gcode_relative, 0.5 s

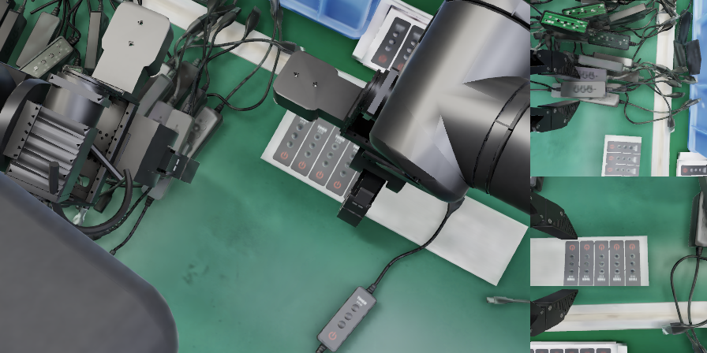R 364 -99 0, 0 0 -100, 100 9 0, 81. L 234 104 50, 18 3 -98, 18 -98 0, 36. Camera 138 -98 750, 20 13 -97, 57 -82 1

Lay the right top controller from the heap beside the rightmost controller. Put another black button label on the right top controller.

T1 G91 G1 X-0.8 Y-0.5 Z3.2 A0.0 B0.0 C0.0 S61.5
T2 G91 G1 X0.4 Y0.0 Z1.7 A-0.3 B0.1 C0.1 S15.4
